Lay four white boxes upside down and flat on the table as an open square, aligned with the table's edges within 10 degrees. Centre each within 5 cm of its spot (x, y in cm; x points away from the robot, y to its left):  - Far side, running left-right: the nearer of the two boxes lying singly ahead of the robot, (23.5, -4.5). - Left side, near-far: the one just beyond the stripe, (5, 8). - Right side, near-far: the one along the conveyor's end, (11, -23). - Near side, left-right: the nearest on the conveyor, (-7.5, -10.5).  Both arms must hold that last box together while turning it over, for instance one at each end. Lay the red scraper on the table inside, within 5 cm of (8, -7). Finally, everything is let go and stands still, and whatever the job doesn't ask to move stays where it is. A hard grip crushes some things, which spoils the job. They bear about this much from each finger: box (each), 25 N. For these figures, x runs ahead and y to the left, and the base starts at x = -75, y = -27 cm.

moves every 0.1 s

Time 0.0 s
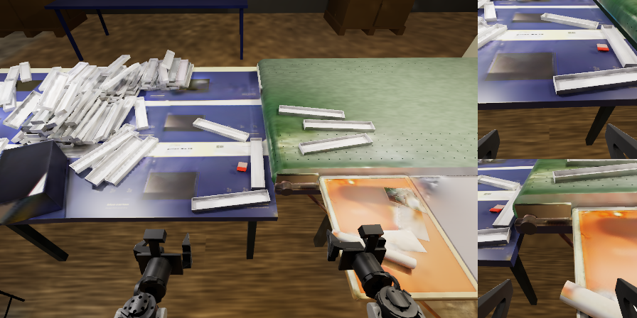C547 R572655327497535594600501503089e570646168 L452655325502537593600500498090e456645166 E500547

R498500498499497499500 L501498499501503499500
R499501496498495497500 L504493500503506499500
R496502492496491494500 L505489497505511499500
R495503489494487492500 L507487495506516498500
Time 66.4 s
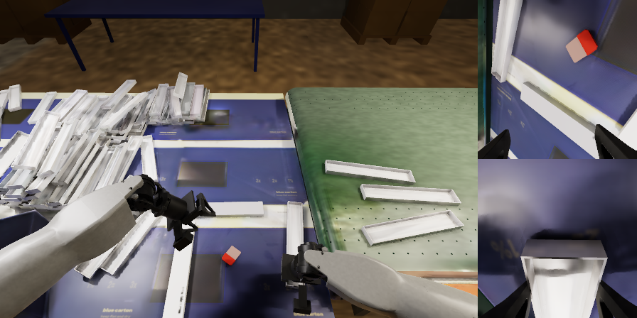C547 R546692310502598518401500515054e637623245 L480655335560579510424560475071e380606244 E500547

R497470502500500504500
R499468504499502509500
R498471504497504514500
R499472505497504517500
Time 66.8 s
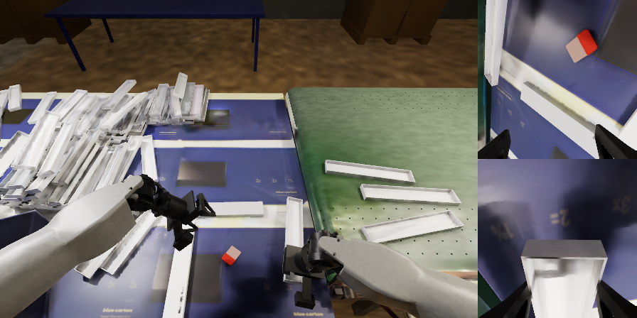C547 R543680312487598515403484519054e641619244 L480655335560579510424560475071e380605244 E500547

R500474504497504517500 Le497494502
R499476501496504518500 L501500500500500499510e497494503
R498478500495505518500 L500498502500499499510
R498477501495505518500 L508496503498498495506
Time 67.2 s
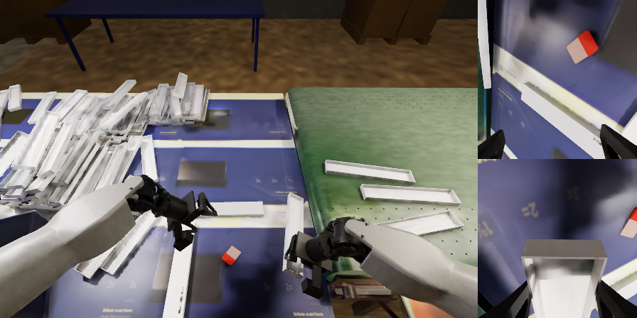C547 R541670313461592511413460527054e648614240 L480655335561578510426562474081e380605245 E500547

R498476501496504518500 L517497501496497490500
R498476501496504518500 L525497502495496486500
R498477501496504518500 L532496503494495482500
R498477501495504518500 L535498502493495481500
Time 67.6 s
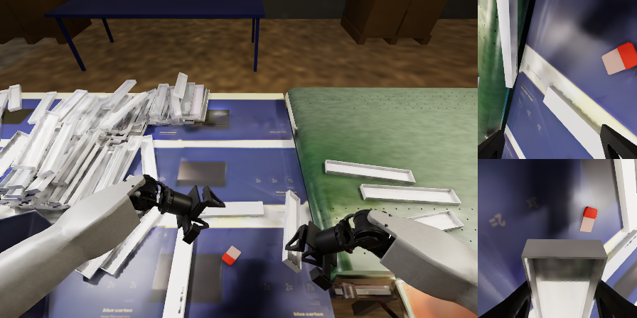C547 R539659314438578508429439535054e653610236 L489651338576564510442574466081e383608245 E500547

R498478501495505518500 L534499501493495482500
R498477502496505518500 L534498501493495482500
R499478502495505517500 L533496502493495481500
R499478502495504517500e504499487 L533496503493495481500
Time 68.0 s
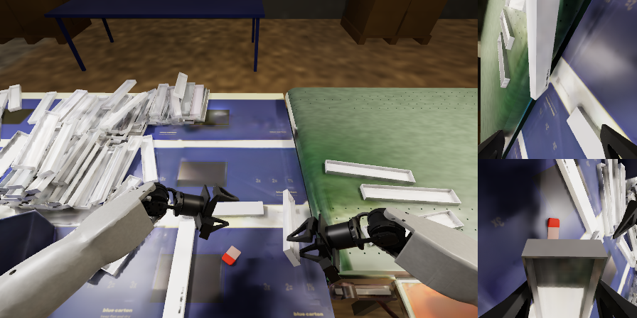C547 R537649315420559508450425543054e657607232 L501649340589544512466582455081e389616245 E500547

R498477503496504518500e502501487 L534497502492496481500
R496478501495505519500 L535497501493496481500
R496480499495504518500 L534497501494496482500
R499489499497502510500 L523499498495498489500
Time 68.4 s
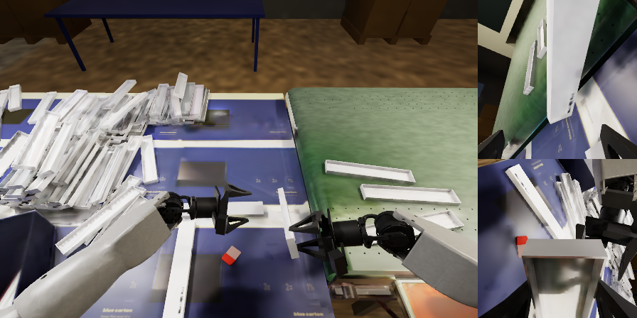C547 R536640315408538510472418551054e657608227 L512647341596522515490583446081e397624245 E500547

R500489502498503509500 L519501499496499493500
R498484503497503511500 L518500501498498494500
R498484502497503512500 L518500501498498494500
R499492501499502507500 L516500499498499495500
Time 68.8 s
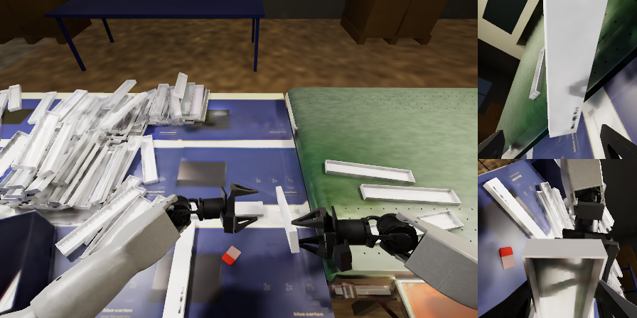C547 R535635316404526513485417554054e657608226 L517646343597515517497583444081e401627245 E500547

R499493501499502506500 L513502499
R499491501499501506500 L511503499
R499490502499501507500 L511503500
R499491502499502506500 L512502499
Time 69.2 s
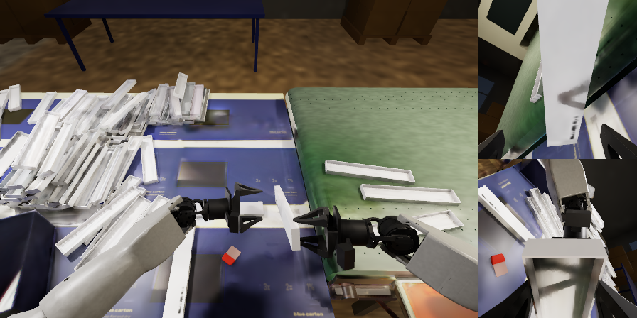C547 R535632316403518515493417556054e657608224 L521646343598513517500582442081e404629245 E500547

R499492502498502506500 L512502499
R498493501499501505500 L510502499
R498492501500501505500 L508502500
R499494501 L506502500
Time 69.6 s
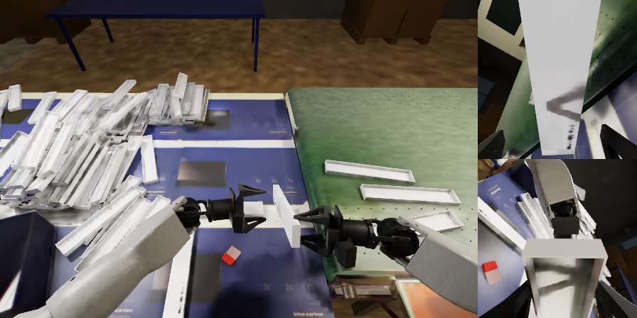C547 R535630317402512516499418557054e657609224 L523646343598513517500582442081e406630246 E500547

R500498501 L505501499
L504501499
R500498501 L503501499
R499497501 L503501498
R499497500 L504501498
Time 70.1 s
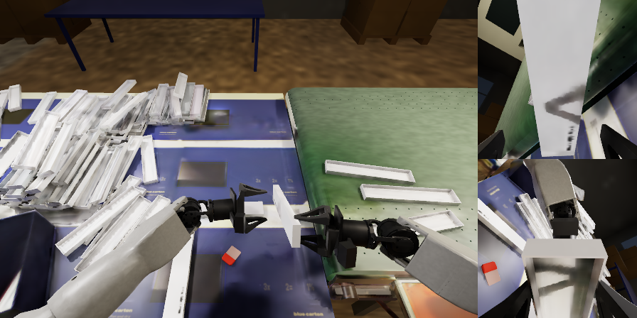C547 R535630317402511516500418557054e657609224 L523647343598513517499582442081e406630246 E500547

R499498500 L502501499
hold
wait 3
L506501500
L510502500
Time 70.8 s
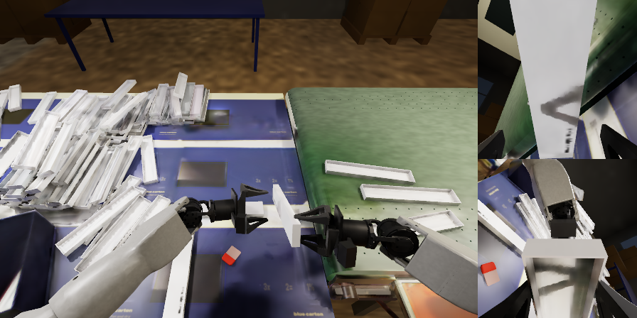C547 R535630317402511516500418557054e657609224 L524647343598513517499582442081e406630246 E500547

L519502500
L525502501501500499500
L525502502
L521501502
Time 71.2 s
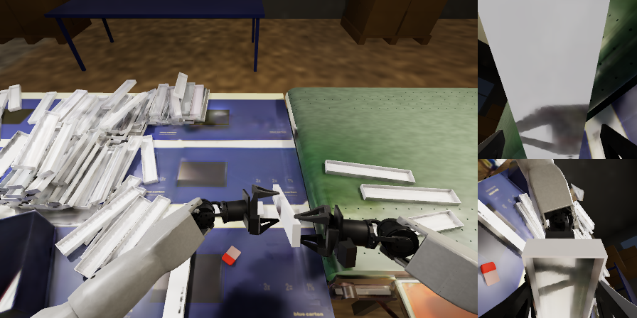C547 R535630317402511516500418557054e657609224 L534648343598512517500582443081e413634248 E500547

L513501502500500500495
L506500502500500500495
L502500502500500500492
L500501501500500500492
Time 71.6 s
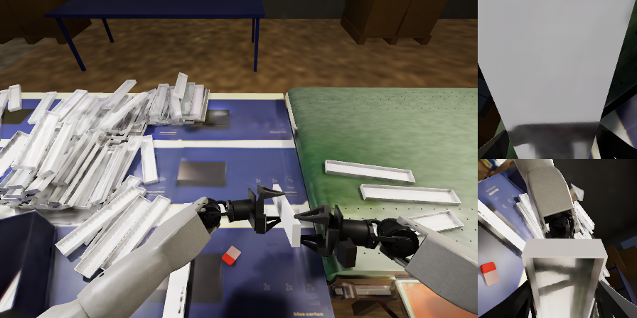C547 R535630317402511516500418557054e657609224 L537648343598512517500582443071e415635250 E500547

L499501500500500500492
L499501500500500500492
L499501500500500500492
L499501500500500500492
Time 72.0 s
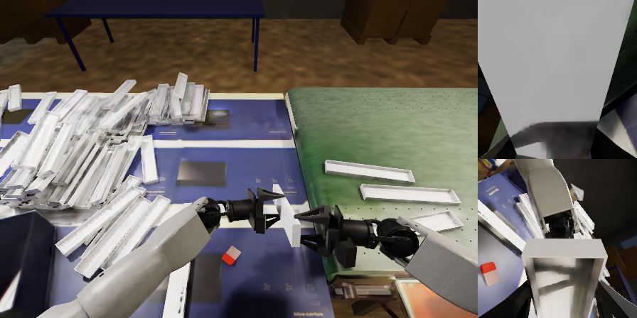C547 R535630317402511516500418557054e657609224 L536648344598512517500582443058e415635250 E500547

L499501500500500500492
L499500500500500500492
L500500500500500500492
L500500500500500500495
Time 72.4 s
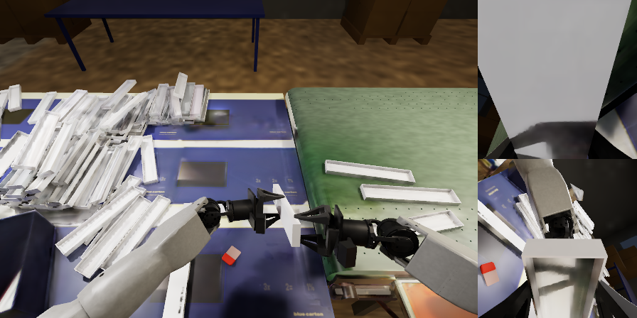C547 R535629317402511517501418557054e657609224 L536648344598512517500582443055e415635250 E500547

L500500500500500500495
R500500500500500499528 L500500500500500500506
R500500500500500500528
R501500501500500500518
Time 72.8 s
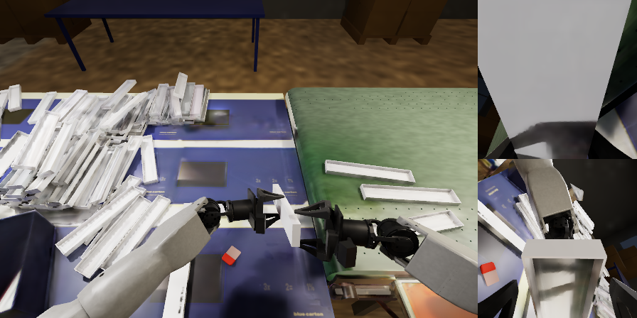C547 R535629317402511517501418557080e657609224 L536649344598512517500582443055e415635250 E500547

hold
hold
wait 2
R505499499 L497500499
R510499498 L495499499
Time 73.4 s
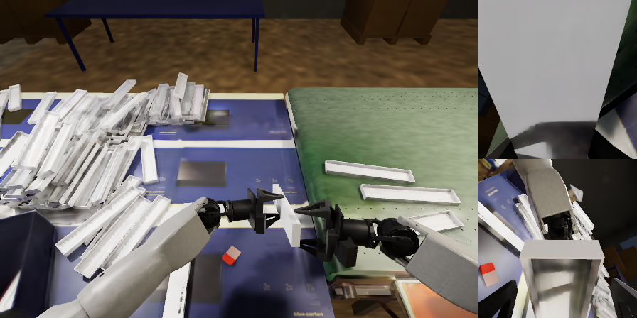C547 R535629317402510516501418557081e657609224 L536649344598512517500582443055e415635250 E500547

R521500498499500498500 L493501498500501503500
R531502498497501496500 L490504498501502506500
R537504502496502493500 L493508499503503511500
R538506505495503491500 L497510501505504515500
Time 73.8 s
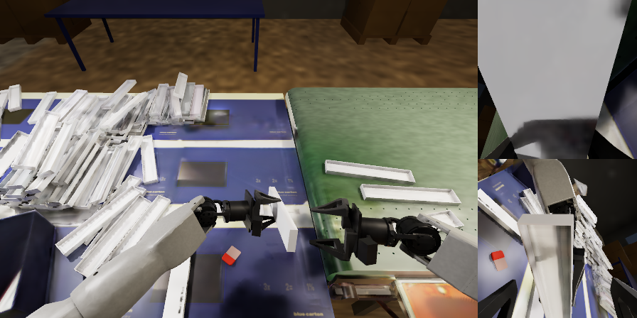C547 R547629317403516517498420560081e663599221 L533652342596523514488583445055e413632251 E500547

R538508507493504490500 L502509502507505517500
R538509507493504489500 L504508503507505517500
R538508508493504488500 L504509503506506518500
R539507510494504488500 L504510502506506518500
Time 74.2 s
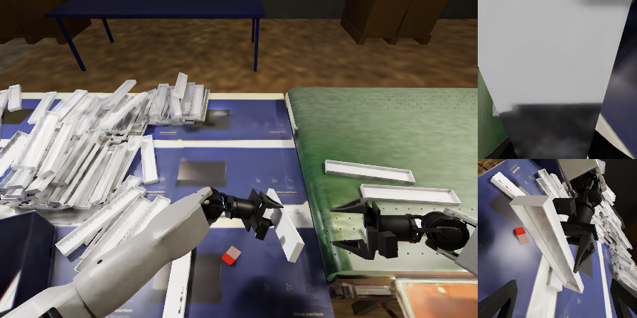C547 R561633319407532519490428569081e669587220 L534659342588547509462580454055e412629257 E500547

R539506510494504489500 L505509503507505517500
R539505511494504489500 L507508503507505517500
R538505511494504489500 L507509501506506517500
R538505511494504489500 L507508502506506517500
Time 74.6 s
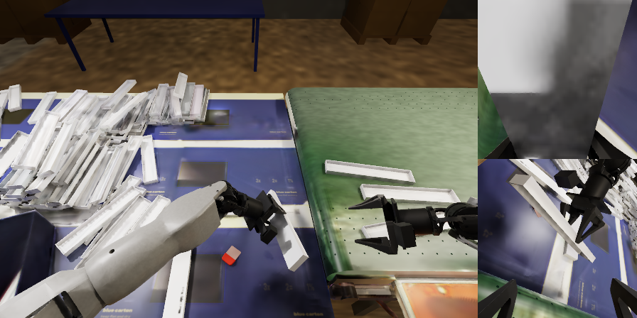C547 R575636322414547519483438576081e673578220 L535665341573568507438571465055e415626264 E500547

R538504511494504490500 L507507503506506517500
R538504511494504490500 L507508503507506517500
R539504511494504489500 L508508503507506517500
R538504511494504489500 L507509503506505518500
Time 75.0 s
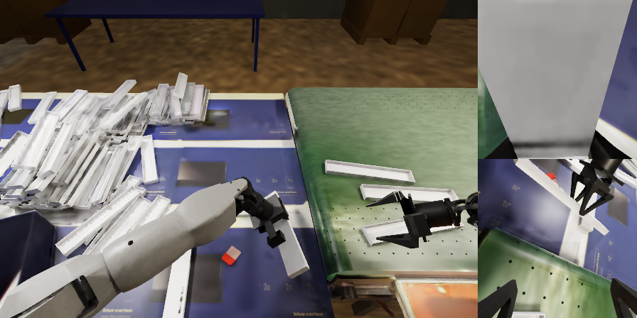C547 R590639325423561518478448583081e674572220 L537671341554584508419554478055e421624271 E500547

R538503511494504489500 L507509503506505517500
R538504511494504490500 L508508503506506517500e523499515
R537503511495504490500 L507509503506506517500
R537504511495505490500 L509511501506506517500
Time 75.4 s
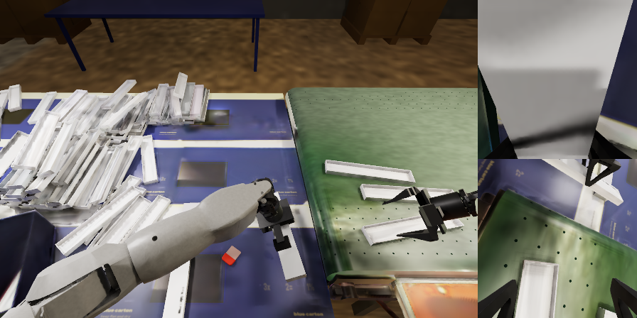C547 R605642328433573515476460588081e674570221 L538677341531594512406532488055e429624277 E500547

R537503511494504490500 L509511500506506517500
R538504511494504489500e498508504 L508509502506506518500
R537503513495505489500 L508510502506505516500
R534506510494505491500 L508512503506505514500
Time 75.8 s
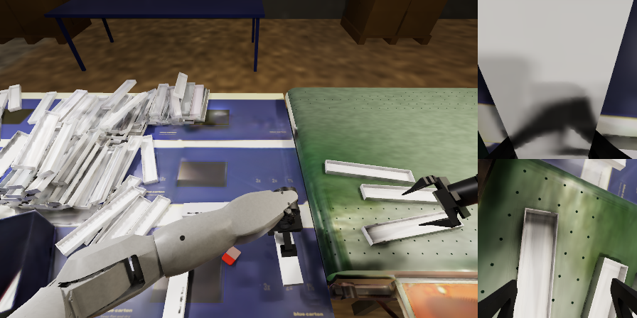C547 R621641333447584513475470592081e674572223 L540683341508598518400508498055e438623282 E500547

R535512504492503490500 L506518501503504509500
R535508509493504490500 L504523501502502505500
R534503512495504491500 L502522501
R534501513495504491500 L500520500
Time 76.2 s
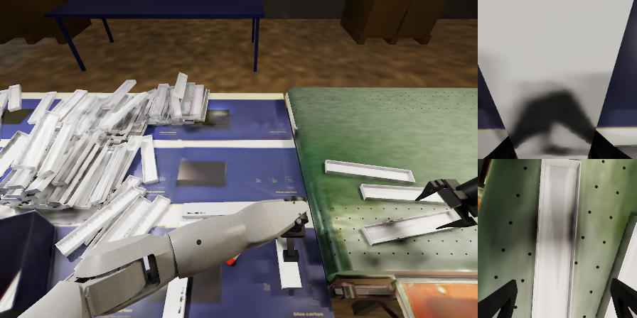C547 R636646334460592504476485596081e672576226 L541691342501598522400501501055e443623283 E500547

R536504511494504490500 L500514499
R533504512495504491500 L499508499
R518502508497503495500 L502503498
R515503506498502496500 L503501499500500500518
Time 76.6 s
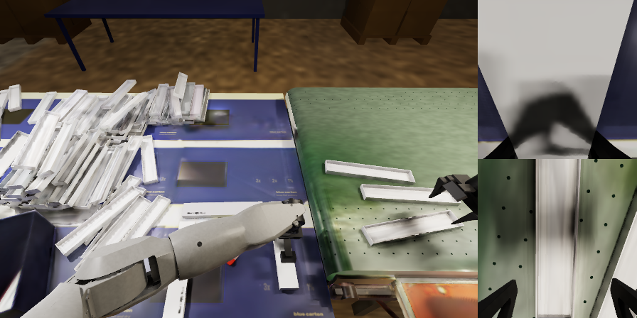C547 R647647337470595499479494598081e670580230 L540694342501598521400501500058e444624282 E500547

R518505505497502494500 L502501499500500500518
R519505506497502494500 L502500499500500500511
R510507505498502497500
R504509503
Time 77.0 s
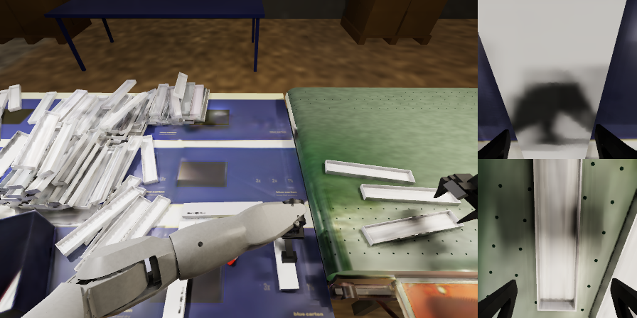C547 R653650338476597497481499598081e669582233 L541694342501598521400501501071e444624282 E500547

R503510501499501499500
R502509501
R500508501
R499507501
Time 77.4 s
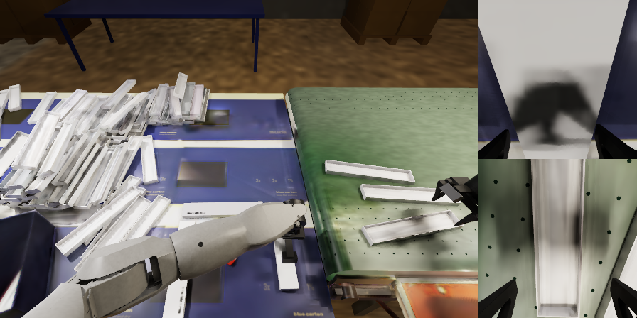C547 R653653338477597496482500598081e668584233 L541694342501598521400501501071e444624282 E500547

R499507500
R500507500
R500505500
R500503500
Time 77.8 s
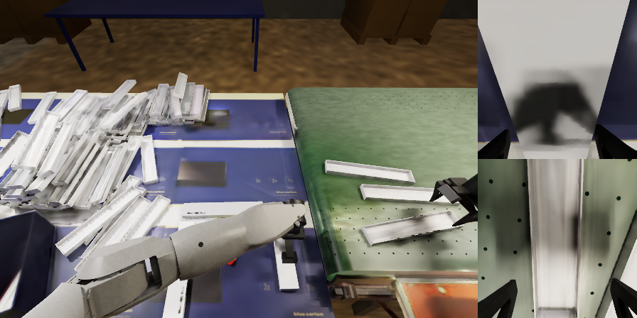C547 R653654339477597496482500598081e668585234 L541694342501598521400501501071e444624282 E500547

R500502500e501495502
Re502495502
R502498501
R502496503
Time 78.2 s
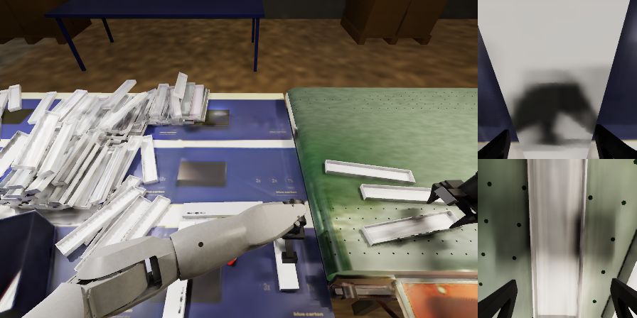C547 R652656338477597495481500598081e668585234 L541694342501598521400501501071e444624282 E500547

hold
R500502498
hold
hold
